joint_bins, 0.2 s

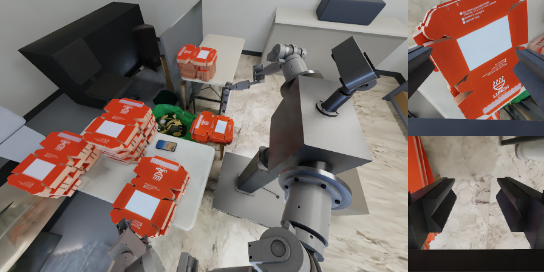R joints 103 -55 -102 -43 37 58 1, 330 -720 -154, 0 -25 -97, 0 -97 25, 41. L joints 48 60 -98 -114 -49 127 -102, 484 512 378, 38 -18 -91, 82 -39 42, 74. Camera 230 406 1051, 16 -50 -85, -96 -29 0

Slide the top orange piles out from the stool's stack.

138 120 125 157 129 111 117 139 128 128 128 128 128 128 128 255
